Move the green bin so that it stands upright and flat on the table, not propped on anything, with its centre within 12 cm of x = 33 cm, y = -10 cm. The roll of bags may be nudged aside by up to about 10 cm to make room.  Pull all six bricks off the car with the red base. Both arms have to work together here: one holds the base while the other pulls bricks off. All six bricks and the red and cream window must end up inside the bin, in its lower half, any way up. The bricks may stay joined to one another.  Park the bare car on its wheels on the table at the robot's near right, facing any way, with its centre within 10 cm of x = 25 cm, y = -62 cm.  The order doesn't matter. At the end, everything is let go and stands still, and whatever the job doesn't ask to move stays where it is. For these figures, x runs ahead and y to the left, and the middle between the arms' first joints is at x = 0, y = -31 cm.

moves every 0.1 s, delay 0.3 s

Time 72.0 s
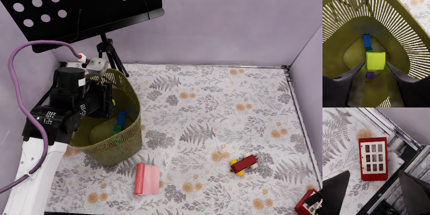C561 R635695268552574544561504421086 L459649337523571567597491477031

R508497507503497496500 L489583474467503505490
R507497507503497497500 L492577475469502504490
R506498506502498497500 L496570475472501502490
R505499504 L500563476474500501490
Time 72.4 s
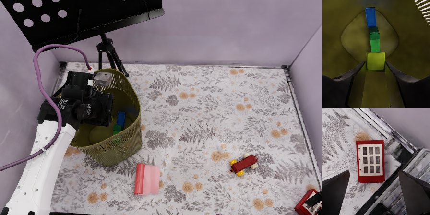C561 R636694268554572544562502422086 L454669333517588545597492479031

R503500503 L504557477476499500490
L507553477476499500490
L508545479479498499490
L510537480481498499490
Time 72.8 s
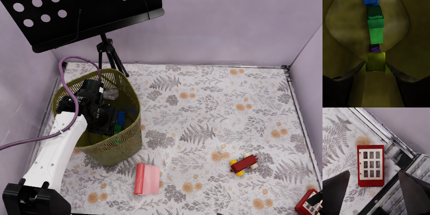C561 R638694270555570547564502423086 L453688328514596522598490480031

L508525483485497498490
L506516485489497498490
L504511486491497498490
L503509486491498498490
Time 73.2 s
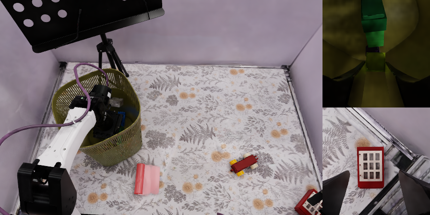C561 R638694270555569547564502423086 L454699325513599508598489481031

L503509486491498498524
L503509486491498498524
L503509488492498499523
L502507490494498499500
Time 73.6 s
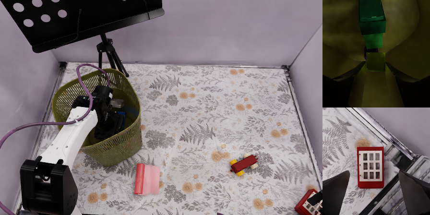C561 R638694270555569547564502423086 L455701325513599507598488482031

L501504494496499500500
L500501497
hold
hold
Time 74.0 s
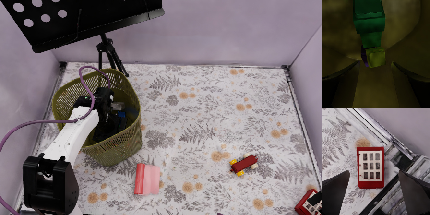C561 R638694270555569547564502423086 L456703322514599501598486485054

hold
hold
hold
hold
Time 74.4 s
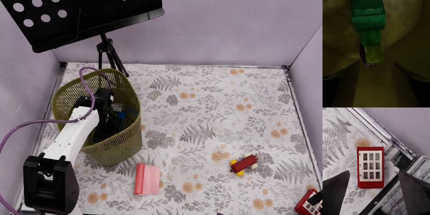C561 R638694270555569547564502423086 L456703321514599499598486485054

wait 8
R498508501 L498491505505500500500
R496517503 L496481507508499499500
R495527504501499500500 L493468512514499499500
R499528506502499498500 L489454517520499499500
R505525506503500496500 L489438522526498499500
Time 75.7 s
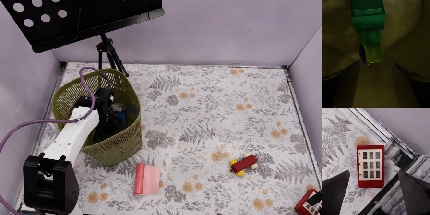C561 R637696270554570546564502423086 L456703321514599499598486485054

R508521507503500494500 L488429526529498499500
R511514507504501493500 L491423527530497499500
R512509507504501493500 L494421525529496498500
R512501506504501494500 L499419520527494496500
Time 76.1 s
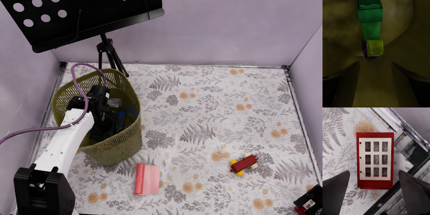C561 R633708270550574545565503424086 L455694324516598512598486485054

R512495506503501494500 L503417516525493494500
R510492506503500495500 L508417508524494492500
R509492505503500496500 L513417502524495490500
R507494504502500497460 L520420492524499490500
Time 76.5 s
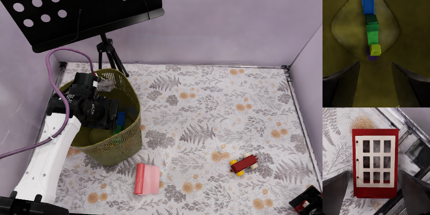C561 R634714270551573546565503424086 L455673331518591537598487483054

R506494503502500497460 L529421486524503490500
R506494503502500497460 L537426478524509491500
R505495502502500498460 L540432474523513492500
R504485502502500498460 L545444468520518494500
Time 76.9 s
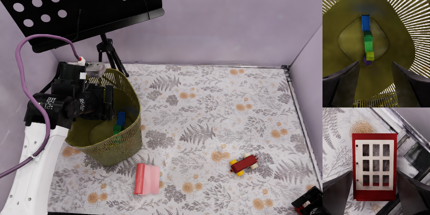C561 R635713271552571546565502424069 L458651333522580556597484484054

R502477502501500499460 L549451465518522496500
R500460503502499498490 L553463460516526498508
R499445504502498497490 L554471457515529501508
R486437513507489491490 L553481454513531503512
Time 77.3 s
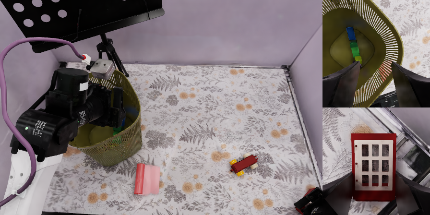C561 R636712271553570547565502424063 L472636324536568564593483467054

R471438521510481487490 L552488453511532504507
R451445531514468483490 L546496458509530505509
R440449537516460480490 L540501463508527505505
R434454538517455478490 L529501473507520504505
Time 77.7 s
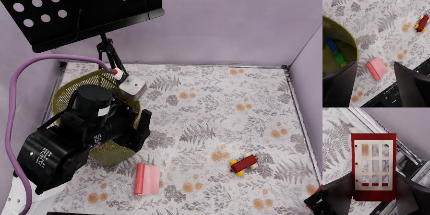C561 R637696274558562553567500426063 L491630309554563556578488438066

R431459537517452477490 L521502481505515503500
R429464534517451476490 L511500492504509501500
R429468532517451476490 L505499499504505501500
R426469529518451475490 L502499503503503500500
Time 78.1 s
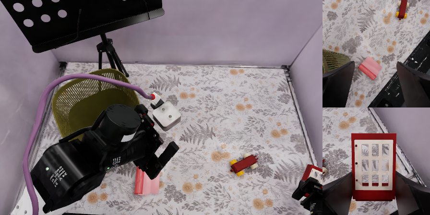C561 R619680285542537583590494457063 L503630297565563542559494419073

R425466527521451475490 L502499503503502500500
R424462522525452474490 L502498503503502499500
R423460520527453474490 L502498503
R422460517528455475490 L502498503
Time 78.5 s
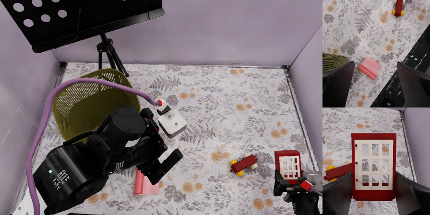C561 R596672294499518598597477505063 L505631295566564540555496417074

R422461514529457477490 L502497503
R425460510532461479490 L502495503
R427458507535464481490 L502494502
R428454505539466484490 L501495501
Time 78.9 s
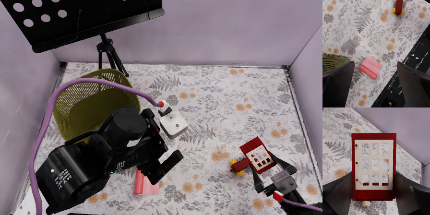C561 R572664300452504588577454544063 L505632295565565540554497416074

R429449503542468487490 L500497500
R432441502546471492490 L499498500
R434435500549472496490 L498498499
R444437497546477499490 L498498498
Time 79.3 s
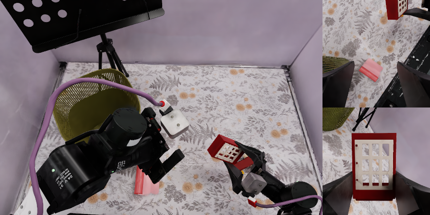C561 R549662304422500562546432558063 L506631296567563540553498415074

R453443495542481501490 L499499498
R467449492535487503490
R477458493528491503490
R488470495519495503490
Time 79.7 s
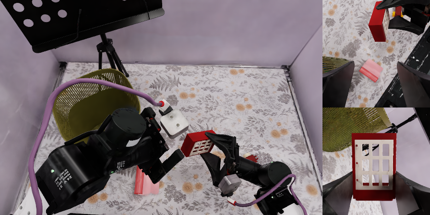C561 R529655306407491535525414544063 L506631295567562540553498415074

R494477497513498502490
R497482498509499502490
R497485499506499501490
R497487500504500501490
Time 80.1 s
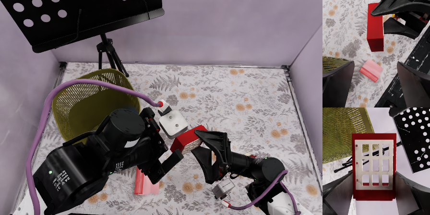C561 R522647305404483522523406526063 L506630295567562541553498415074

R497488501503500501490
R498491501
R499497501
hold
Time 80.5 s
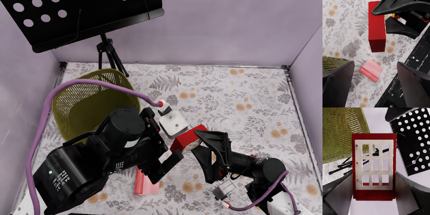C561 R522645304404481520523405522063 L506630295567562541553498415074

R500502501
R500502502
R501502502
R501501502
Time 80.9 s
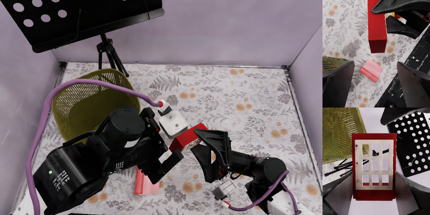C561 R521643304404480519524405520063 L506630295567562541553498415074

hold
hold
hold
hold
hold
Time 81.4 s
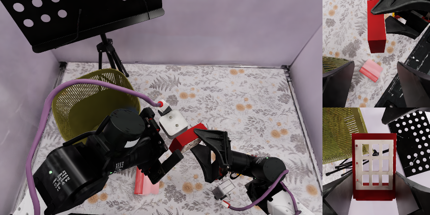C561 R521643305404481520523405521063 L506630295567562541553498415074

hold
L505506503499499501500
L509511506499498501500
L517518510500497501500
L524522514501497500500
L528520517502497499500
L529515519503497498500
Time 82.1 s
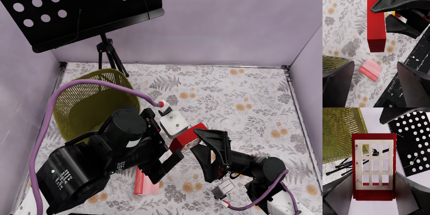C561 R521643305404481520523405521063 L506632296566563540554498416074

L528510519503498497500
L527509518503499496500
L523508516503500497500
L520506513503500497500
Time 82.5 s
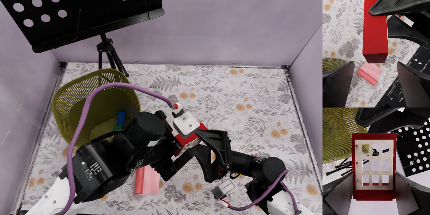C561 R521643305404481520523405521063 L512641299563566541556498417074

L515501509503500497500
L511498506503500497500
L508496504502500498500
L507497503
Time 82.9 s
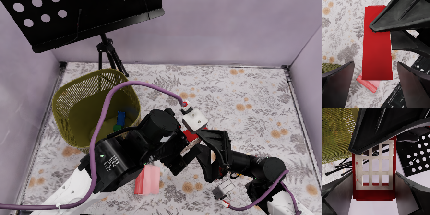C561 R521643305404481520524405520063 L516645302563566541556498417074

L507497502502500498460
L506497502502500498460
L506497501502500498460
L503498502501500499465
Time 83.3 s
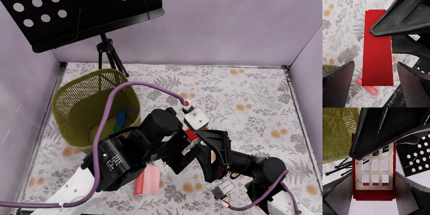C561 R521643305404481520524405520063 L518645304564565542557498418069

L501499503501500500468
L501499503501500500468
L501499503501500500468
L501499503
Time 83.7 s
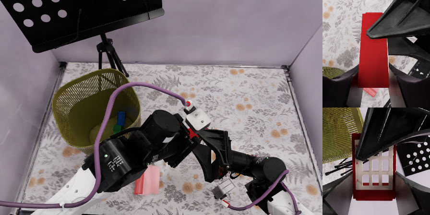C561 R521643305404480521524405520063 L519644303565563542556498417033

L501499502
L501499502
L501499502
L501499502
L500499502
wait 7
R499501499500499500524
R499501499500499500524
R499501499500499500523
L499497496
R500502501 L497494493
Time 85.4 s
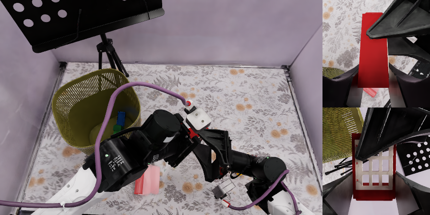C561 R521643305404480520524405521074 L519645304565563543556498417033

R500502502 L497494493
R500502502 L496494494
R508502509500504500500 L496494494
R516502516500508500500 L496494495
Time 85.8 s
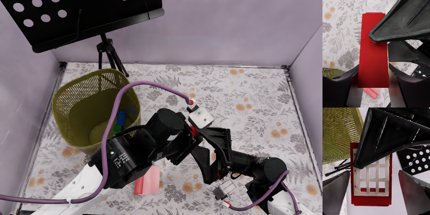C561 R521643304404480519524405520086 L520646305564564543557499418033

R532502529498514499500 L490488496501499497490
R545502539496520499500 L485482498502497496490
R554502544493525499500 L467468506506491493490
R555502543490526499500 L452458513509485491490
R553503541488526499500 L439457522510478490490
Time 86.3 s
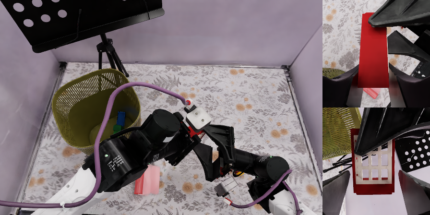C561 R525642308405480525525405519086 L519643304565561545557500418033

R553503541487526499500 L434462527510475490490
R543505534488522500500 L435475532507472492490
R534506526489518499500 L437486536504471494490
R522507516492512499500 L441501538499471496490
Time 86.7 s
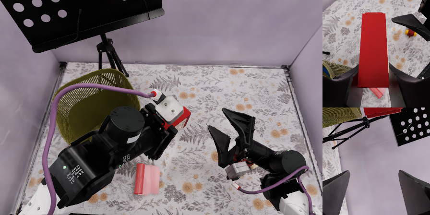C561 R540642320414483547529406519086 L504629308564549560568501426033

R515504510495508499500 L442510539496471497490
R511501507498506499500 L444523537490472500490
R509499505499505499500 L446534535485473501490
R509498505500504499500 L451552532476476504490
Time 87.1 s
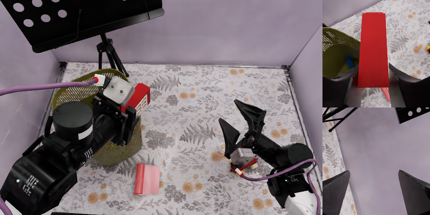C561 R548643326421488560532408523086 L482620317546540579586501449033

R508497504501504500500 L455564531469477505490
R507496503501503500500 L461573524464481506490
R504497502 L466577516462484506490
R502498501 L472581505462488507490
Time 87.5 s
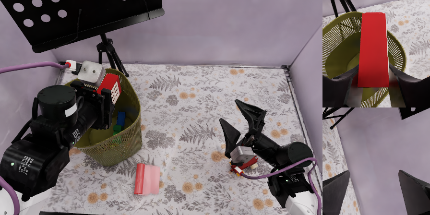C561 R549644327422490562532409525086 L464627327524550584596499473033

L476581497463491508490
L480582489464495510490
L482584484465498511490
L483585478465500512490
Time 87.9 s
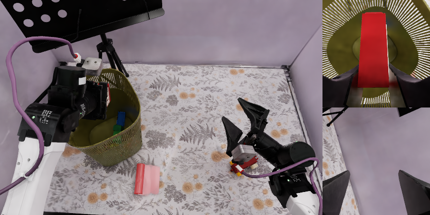C561 R551643328424489564533408523086 L454647334509576565599499488033

L484586474466501512490
L484578475470499511490
L484570477473497510490
L483562480478494510490
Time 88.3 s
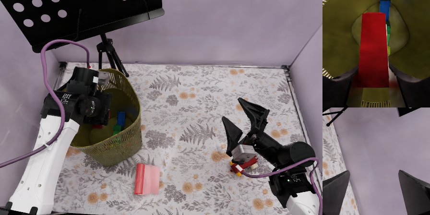C561 R551643328424489564533408523086 L450668332501591541599504490033

L483558482482492509490
L484551483486491508490
L486543486489491507490
L489531490492492506490
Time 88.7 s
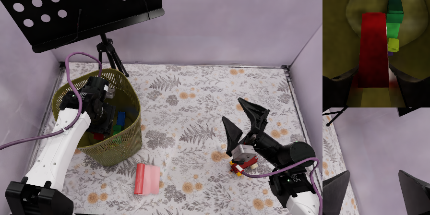C561 R551643328424489564533408523086 L447685327494597521599509489033

L492523491493494505490
L493519491493495504490
L494518489492496504490
L494518488491496504524
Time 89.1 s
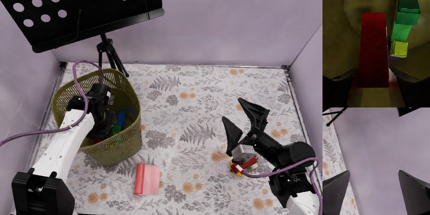C561 R551643328424489564533408523086 L445693325489598516599512493033

L494518487491496504524
L495516488492497503523
L496511489494498502500
L497503493496499501500
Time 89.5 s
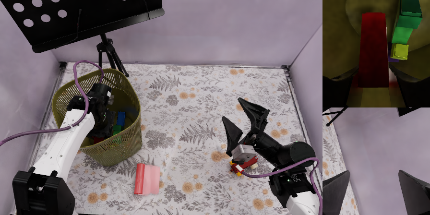C561 R551643328424489564533408523086 L444694326488598516599513495043

L498499496
L499499497
hold
hold
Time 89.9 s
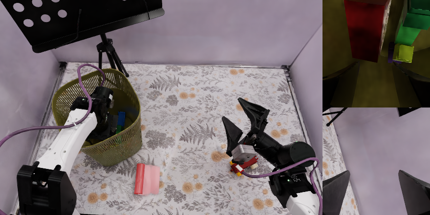C561 R551643328424489564533408523086 L443698323485598510599515497056

L501498501
L501498502
L501498502
L501498503
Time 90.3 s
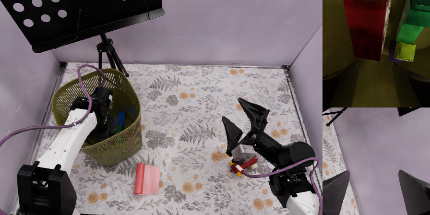C561 R551643328424489564533408523086 L443698322485598509599516497056

L501498503
L501498503
L501498503
L501499502
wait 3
L502492501502502499500
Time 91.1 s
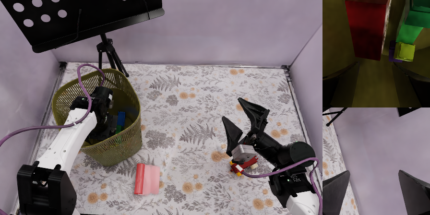C561 R551643328424489564533408523086 L443698323485598509599516497056

L504483503503503498500
L508470506505505497500
L510460508508507496500
L512451508511508495500
L514444506514509494500
L514432505518507492500
L513424506521506491500
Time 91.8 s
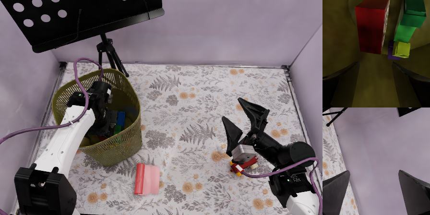C561 R551643328424489564533408523086 L444691326487598514599514496056

L510421503522504490500
L508423499522503490500
L505426491522503491500
L505426486523504491500
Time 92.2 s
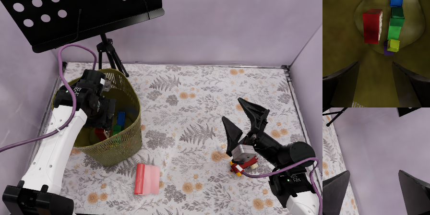C561 R551643328424489564533408523086 L447673330493595531599509494056

L503425481525505492517
L503423478526506492517
L504430478525507494523
L504437479523507495511
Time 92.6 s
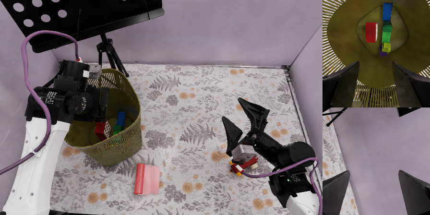C561 R551643328424489564533408523086 L449654330500587549600503494056

L504454484518506497512
L503466489514506498505
L503479495509504499500
L503486499507504499500
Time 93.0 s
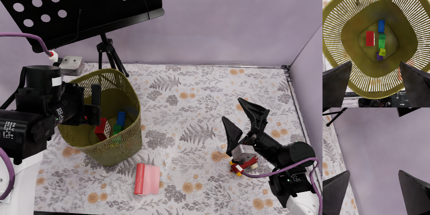C561 R551643328424489564533408523086 L449631323508571570600498490083

L503489501506503500500
L503490501505503500500
L502490501505503500500
L502490501505503500500
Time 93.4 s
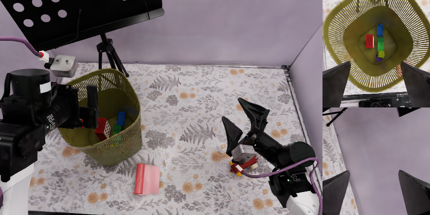C561 R551643328424489564533408523086 L449627321510567573599498489087

L502491501505503500500
L502491501505502499500
L501492501505501499500
L501494502503500499500
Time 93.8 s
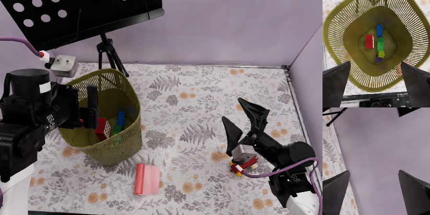C561 R551643328424489564533408523086 L449626321511567573599498487087

L500499503
L500503504
L500504504
L500504503
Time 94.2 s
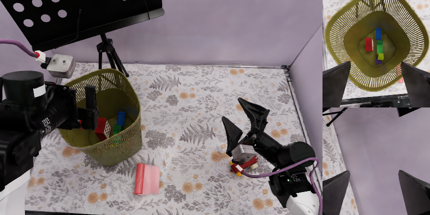C561 R551643328424489564533408523086 L450623321512563576599498486087

L500504503
L500504502
L500503502
hold
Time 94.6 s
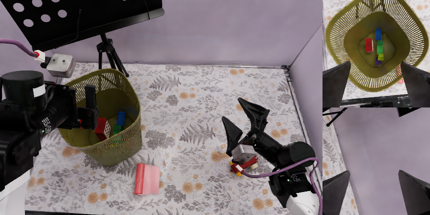C561 R551643328424489564533408523086 L450623321512563576599498486087

hold
hold
hold
hold
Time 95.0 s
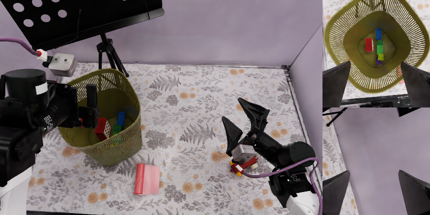C561 R551643328424489564533408523086 L450624322512564576599498486087

hold
hold
hold
hold
